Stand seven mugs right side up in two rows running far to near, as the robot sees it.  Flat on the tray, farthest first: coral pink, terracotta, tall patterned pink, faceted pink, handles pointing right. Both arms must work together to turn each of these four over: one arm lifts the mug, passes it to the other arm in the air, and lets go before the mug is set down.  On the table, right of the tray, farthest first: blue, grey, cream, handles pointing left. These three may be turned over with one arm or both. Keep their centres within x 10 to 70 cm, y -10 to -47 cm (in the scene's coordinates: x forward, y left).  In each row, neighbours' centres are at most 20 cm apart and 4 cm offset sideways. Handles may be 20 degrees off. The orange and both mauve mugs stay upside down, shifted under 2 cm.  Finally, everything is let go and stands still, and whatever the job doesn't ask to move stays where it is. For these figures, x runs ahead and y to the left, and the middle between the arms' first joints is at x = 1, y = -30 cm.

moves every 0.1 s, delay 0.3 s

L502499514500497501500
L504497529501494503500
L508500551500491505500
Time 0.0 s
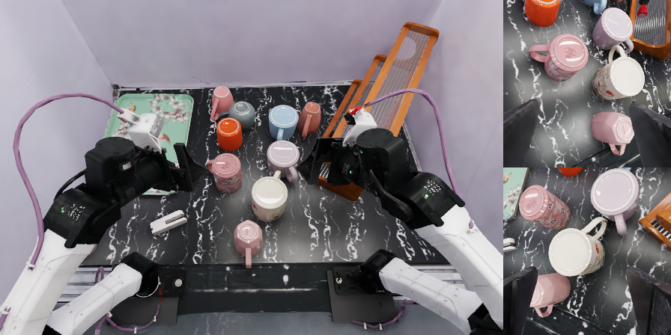C559 R539646340457552574589536527089 L462641335547544577587463468089

L511497567502489505500
L513498580503487506500
L514502588503486507500
L511505590503486508500
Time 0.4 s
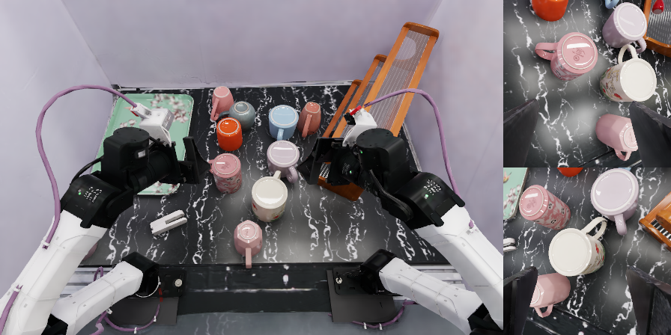C559 R539646340457552574589536527089 L464648345539554574591468475089

L508507591503486508500
L503506591505486508500
L500505591506487508500
L498501593509487509500
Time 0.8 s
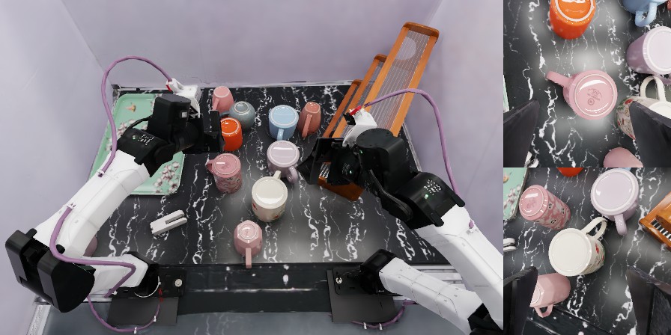C559 R539646340457552574589536527089 L469657367526564573596476486089

L497500595511488510500
L497502593514489511500
L497504591516489511500
L498507580516490510500
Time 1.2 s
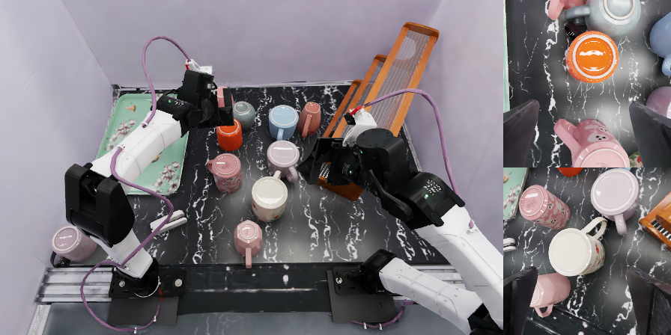C559 R539646340457552574589536527089 L471667397509567574599487500089

L500508572515490509500
L500507554513493507500
L501504542511494506500
L500496524508497503500
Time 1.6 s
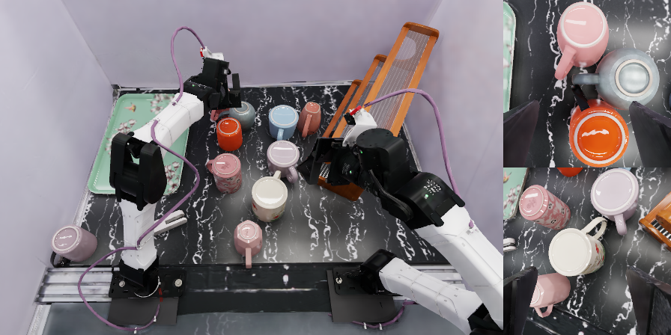C559 R539646340457552574589536527089 L472676419498562578600496506089

L501488516506498501500
L500482511506499500500
L500480510506499500500
L499484508505499500500
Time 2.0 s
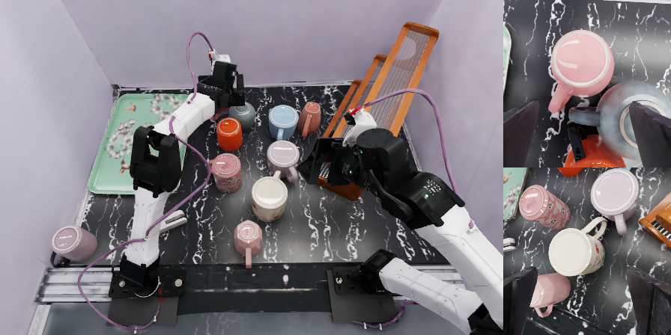C559 R539646340457552574589536527089 L473684429491559580599501510089

L499486507505499500500
L498486507505499500500
L498486507505499500500
L499486507504499500500
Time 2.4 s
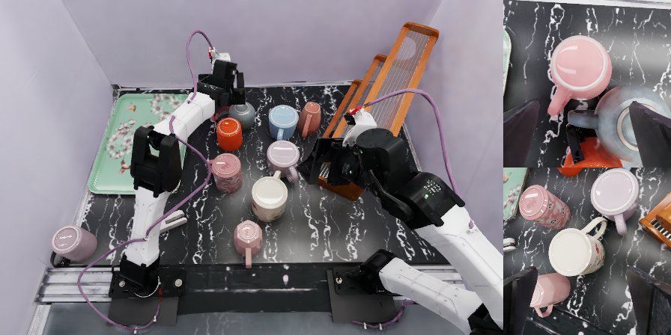C559 R539646340457552574589536527089 L473683430492558581599500510089

L499487506504499500500
L500491504
hold
L499504499
L499504498
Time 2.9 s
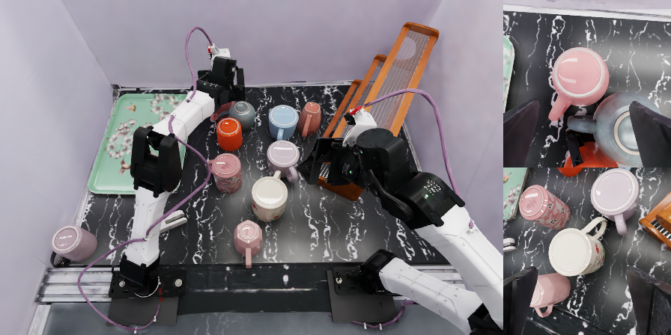C559 R539646340457552574589536527089 L473679431491555583599499511089

L499504498
L500504498
L500504498
L500504498
L500504499
L500503499
L500502499
L500502499
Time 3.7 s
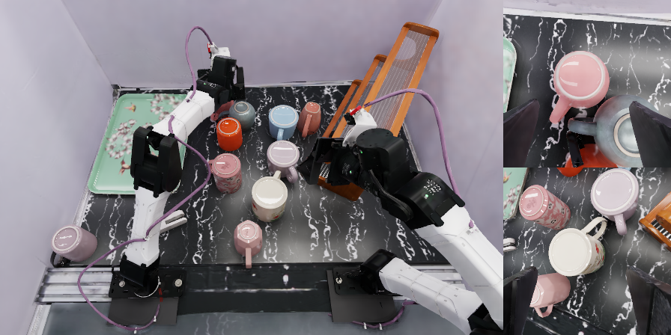C559 R539646340457552574589536527089 L473679432491554584599500511089

R501500510498507498500 L497508508
R501500520496514495500 L494513517
R497500536496521492500 L494524526
R492496548497526490500 L494530531502500499500
R489500563501529488500 L497525526502501498500
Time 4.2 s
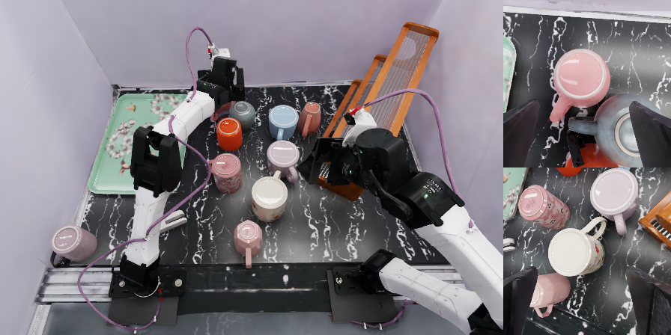C559 R539647341460554574591535523089 L472681432490555583599501511089

R490505573504532486500 L503516519503502498500
R500510580508533488500 L507504517504503497500
R509513585510532490500 L506506513502502498500
R522513585512533492500 L506507511501502498500
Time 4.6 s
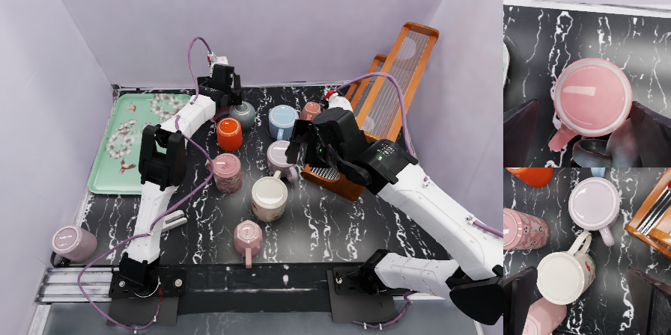C559 R533653358486565575598521501089 L468693439488556582599502514089

R532509587514534494500 L506507508
R540505586517536495500 L505506504
R543504582518537495500 L505505502
R545503577519538495500 L504504501498503500460
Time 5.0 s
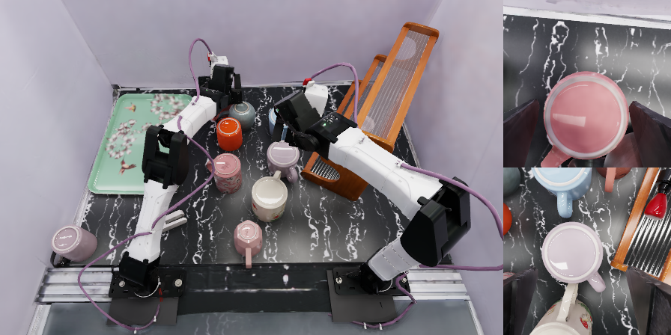C559 R536666381516564575596507474089 L469695442488554583599500514089

R546502573520538494500 L504504501498503500460
R542501563520534493500 L504502501498503500460
R537500553519531493500 L504501500499502500460
R528499538515524493500 L504494502501502499460
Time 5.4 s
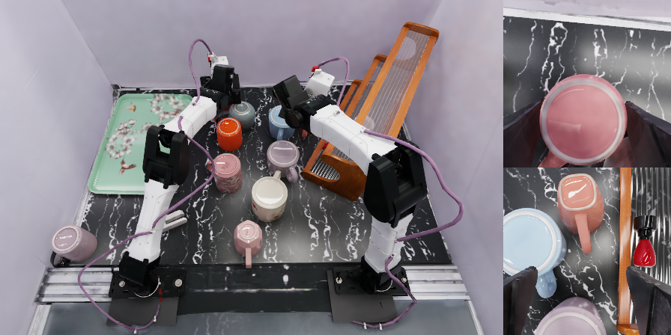C559 R545673401540557572585505448089 L469695442488554583599500514077

R521497529513519494500 L504487503502501498490
R514495515507511495500 L498473501501502499490
R510493508504506496500 L494459498500502500490
R509490502502504497500 L487437494501500499490
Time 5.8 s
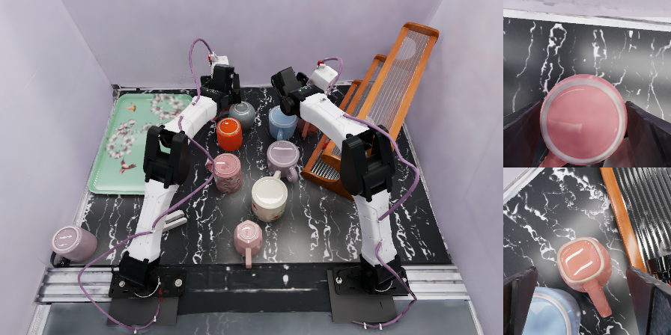C559 R553680419561545565569510428089 L470695443489554583599500513077

R509487502503504497500 L481416493503498498490
R509487502503504497500 L479390487510493495490
R509488502503504497500 L480367481516490492490
R509488502503504497500 L483357468519488490490
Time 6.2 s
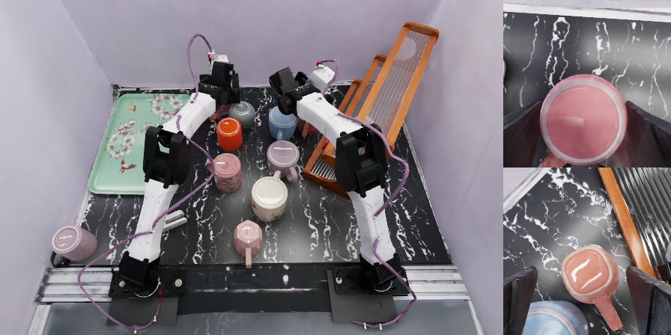C559 R553681421563544564568511427089 L468692440488559580599503512077

R509488502503504497500 L484347460522486489490
R508490501502504497500 L485345451523486487490
R507494500501503497500 L486351444523486487490
R504499499 L487366434521486486490
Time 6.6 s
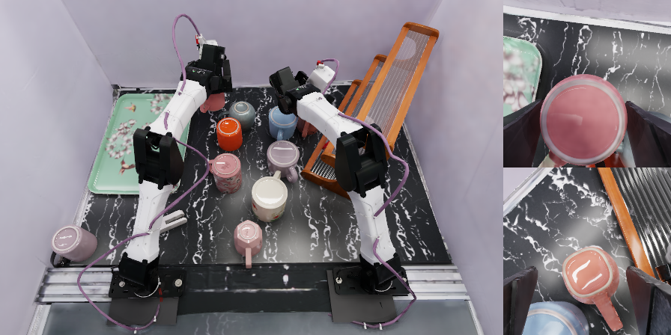C559 R553680421563543565567512427089 L461670435483558580598500520077

R501503498 L486379427519486486490
R500503499 L484393419516486485490
R499502499 L481405413514485485490
L479421406512485484490
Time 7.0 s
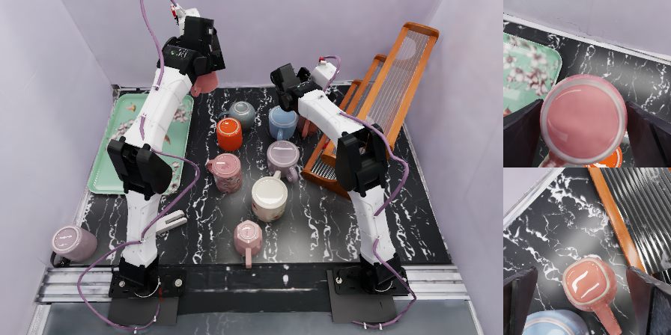C559 R555677421566540563565511425089 L459637420479548585595488530077

L478434401510485484490
L479453395508484483490
L479466394506484482490
L483493399502484483490
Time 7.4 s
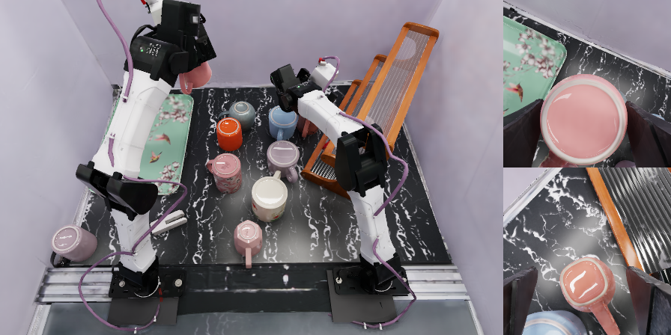C559 R555678421566540563565510425089 L457618399476544587590477537077

L487513406499485485490
L497540424495487490490
L506555439493488494490
L514566456493489500490
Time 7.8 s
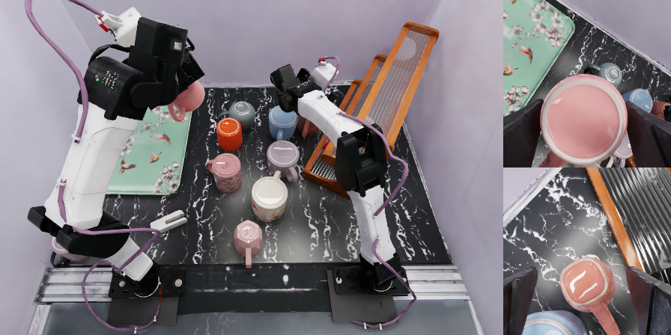C559 R555678421566540563565510425089 L455612364475548584582464545077

L518570466494490504490
L517571472497491508490
L515570476500492510490
L512572481504493513490
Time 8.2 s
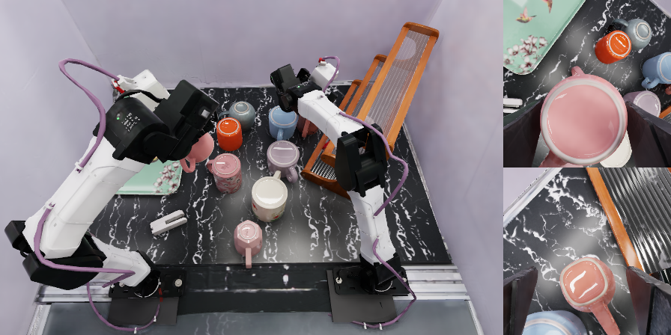C559 R555678421566540563565510425089 L462635346472561574581473553077

L512574484507494514490
L509570490509497512490
L507564495510499509490
L502547502510501506490
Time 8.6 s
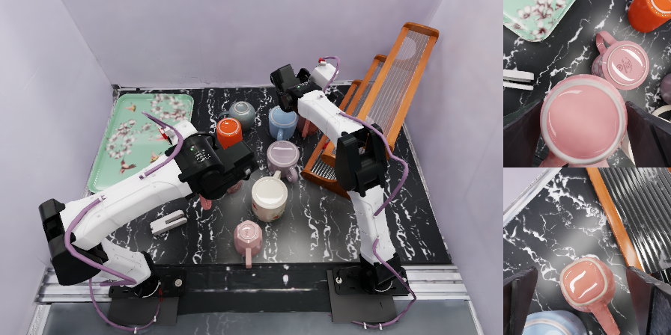C559 R555678421566540563565510425089 L468663336461563568582491556077

L499533506508502504490
L495513506507502505490
L490499504505502508490
L488491504505502509490
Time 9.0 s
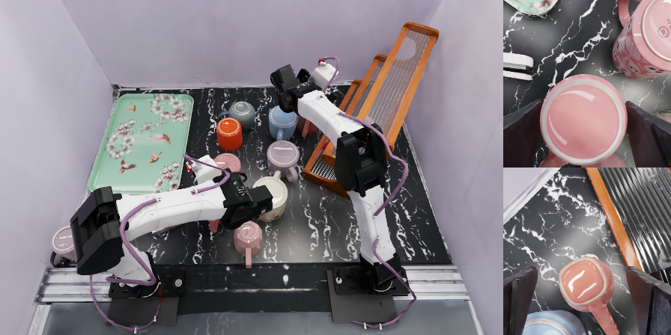C559 R555678421567540563565510425089 L470685333456560567583497556077

L487489503504502509490
L487489503505502509490
L487489503505502509490
L487489503505502509490
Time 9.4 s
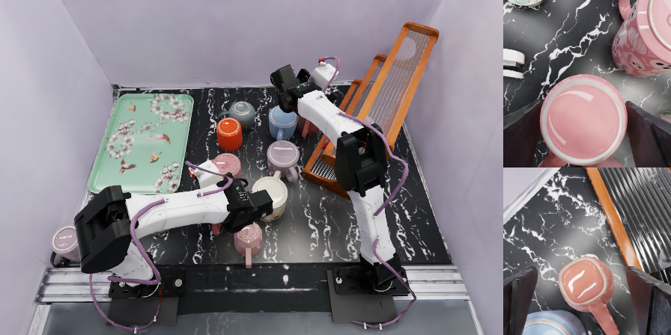C559 R555678421567540563565510425089 L471688333457560567583496556077

L487489503505502509490
L487489503504502509490
L489491502503502507490
L492493501502501505490
L496496500501501503490
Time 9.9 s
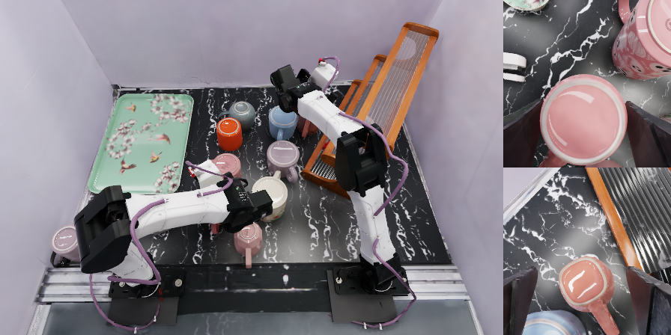C559 R555678421567540563565510425089 L470687334456558569583497556077

L499497500
L501498500
hold
hold
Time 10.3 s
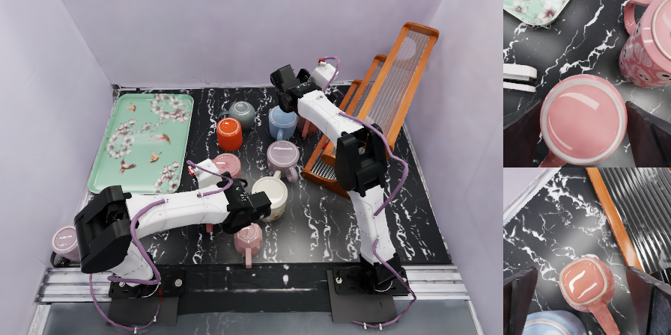C559 R555678421566540563565510425089 L467685334453553570584502555077

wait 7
R498505506501499501500 L505508500500500496490
R497510511503499502500 L509517501500500494490
R496519513503499502500 L509526501499500493490
R497528513 L506534499497500494490
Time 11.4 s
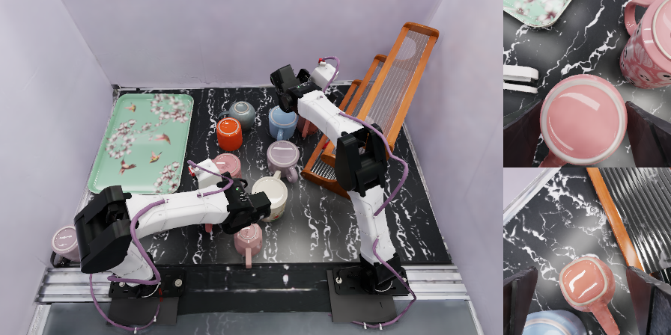C559 R555678421566540563565511425089 L467685334453553571584502554077

R500533508 L503532498496500497490
R502537503497499498500 L501528498497499498490
R504535500496500498500 L499521498497498500490
R503529501497500498500 L496519497496498502490
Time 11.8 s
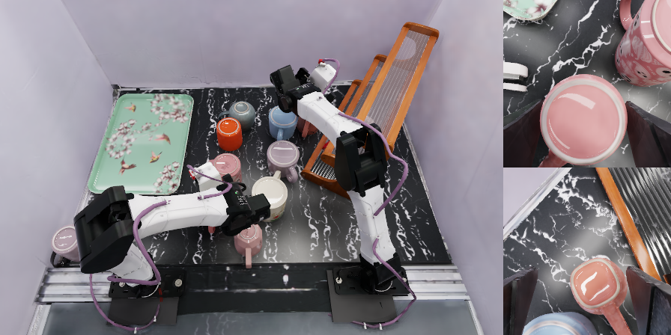C559 R553680424564539566565517426089 L469690334456554572585498553077

R503524502 L495516496496498503490
R504526501498500498500 L495515496496498503490
R504527501497500498500 L496514497496498502514
R504526501497500498500 L496514497496498502512
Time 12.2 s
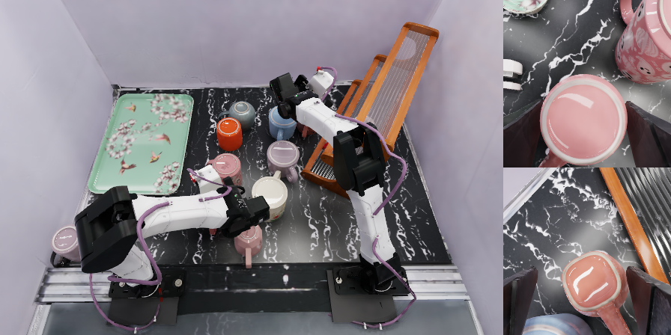C559 R554686423564540566565516426089 L469692335457554572585497553077

R504523501496500497500 L496513497496498502511
R505524499495500497500 L496513497496498502500
R505521499495500497500 L490499494495498505500
R505519499495500497500 L486483491494499508500
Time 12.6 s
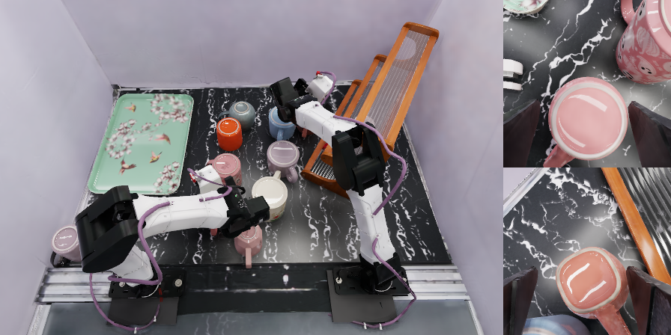C559 R554690423564540566565516426089 L469692334457554572585498553088

R505517499495500497460 L486461491492499505500
R505516500496500497460 L490443491491500501500
R504515500496500497460 L503427498492502483500
R505514500496500497460 L511420503493505468500
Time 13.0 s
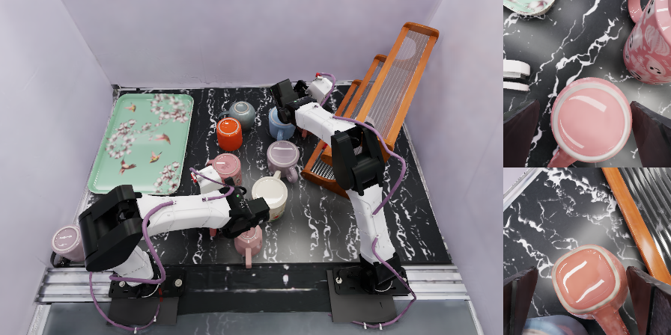C559 R554691423564540565565515426077 L467691333453554570584505553088

R505509501497500497460 L522420515498511455488
R505504502499501497460 L532422526505518447488
R507490499497501496490 L539430537514523450480
R509475495496502495490 L545432545521527455488
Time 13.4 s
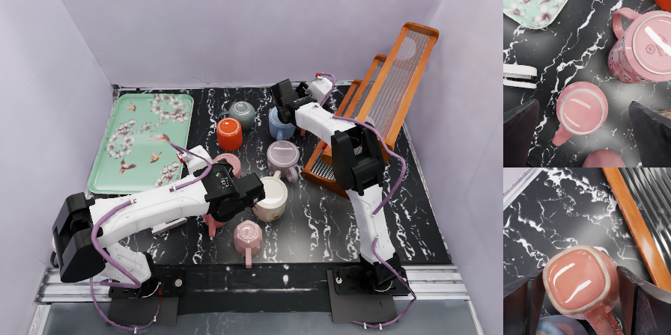C559 R554691423564540565566515426068 L468671335464563569584490553086

R511456490493501494490 L544445547526529466482
R512436486491501494490 L541453547529529473490
R510417479490499498490 L538459544532529479485
R510403472490497502490 L535457542535528483491
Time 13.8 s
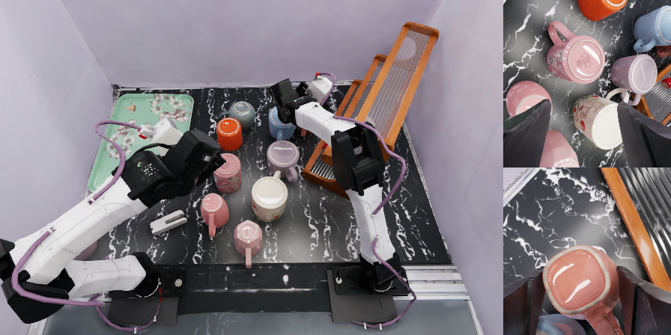C559 R555690421565542564566511426068 L471651347504561579574445538062

R507406456487494510490 L532455536538529486487
R504411442484492517490 L528454532541529489492
R494420428483489529490 L525455524543529492494
R485429420482489538490 L523455518545529495500
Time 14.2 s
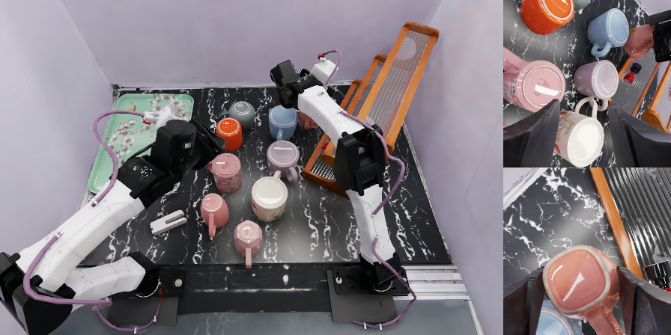C559 R554672418562550561568504427068 L476652360526543586571431513045

R474446422482489545490 L521456510546528499500
R464455430484490549490 L518458503546527501500
R456467444486491551490 L513460497544524503500
R451471455487493552490 L509462492541521503500
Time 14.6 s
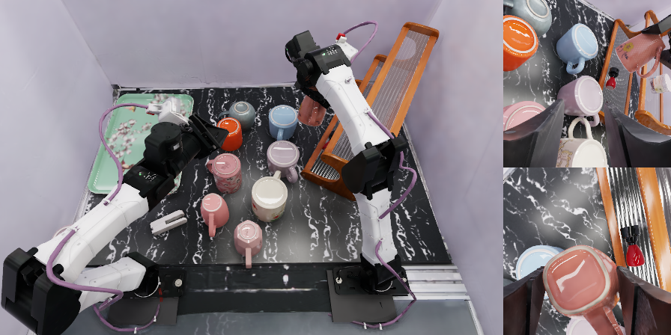C559 R551655403541571557573512433068 L477651367542522588569429485040

R447473469489494552490 L506467491533517503500
R445474479490495552490 L504472491526513502500
R443478489489497552490 L503480494516509501500
R441477498490498553490 L502489496508505500500
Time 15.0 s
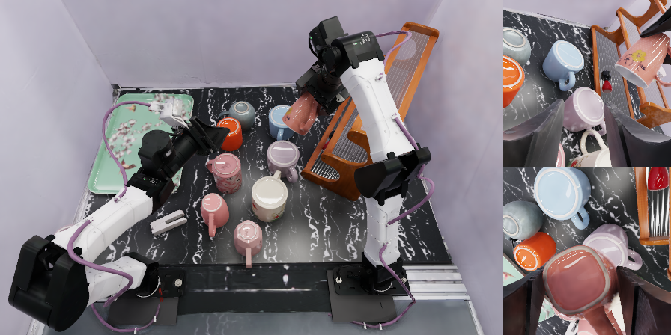C559 R540648388496590543566535433068 L478650370556499583567442454040

R439481500488499552490 L503491496506504499500
R439485499485499551490 L503491496506504499500
R442488491479500547490 L503491496506504499500
R445489484474500544490 L504489496506504499500
